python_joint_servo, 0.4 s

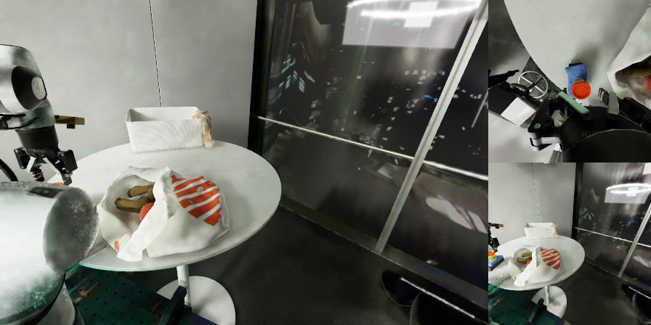R joints 29 -12 25 -147 8 136 -151, 251 351 117, -2 -1 -100, 33 -95 0, 79. Camera -60 -342 488, 84 32 -44, 38 -92 6
arm.servo_j([0.512, -0.208, 0.439, -2.567, 0.143, 2.373, -2.634])
arm.gripper.move(0.079)

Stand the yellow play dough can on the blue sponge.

arm.servo_j([0.536, -0.368, 0.399, -2.508, 0.177, 2.178, -2.668])
arm.gripper.move(0.078)
